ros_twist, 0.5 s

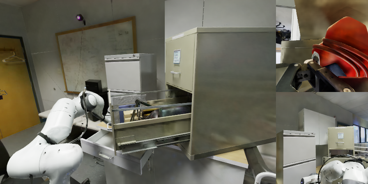R 747 1 52, 23 -89 -39, 97 26 -2, 79. Camera -175 -544 633, 81 53 -24, 53 -84 -5

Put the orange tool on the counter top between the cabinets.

twist: {linear: {x: -0.001, y: -0.003, z: -0.011}, angular: {x: -0.01, y: 0.01, z: 0.00}}
gripper: {position: 0.039}
